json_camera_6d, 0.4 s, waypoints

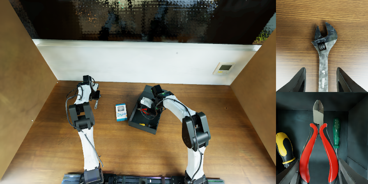R 72 136 921, -38 45 81, 33 -75 57, 52. L -338 48 1049, -1 35 94, 100 0 1, 40. Camera 901, 2 -62 -78
{"right": {"position": [0.072, 0.136, 0.921], "rotation": [-0.862, -0.488, -0.136, 0.333, -0.748, 0.574], "gripper": 0.052}, "left": {"position": [-0.338, 0.048, 1.049], "rotation": [-0.004, -0.936, 0.352, 1.000, -0.001, 0.009], "gripper": 0.040}}

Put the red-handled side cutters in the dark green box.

{"right": {"position": [0.076, 0.185, 0.973], "rotation": [-0.867, -0.489, -0.099, 0.343, -0.729, 0.592], "gripper": 0.011}, "left": {"position": [-0.337, 0.063, 1.077], "rotation": [0.015, -0.931, 0.365, 1.000, 0.018, 0.005], "gripper": 0.041}}
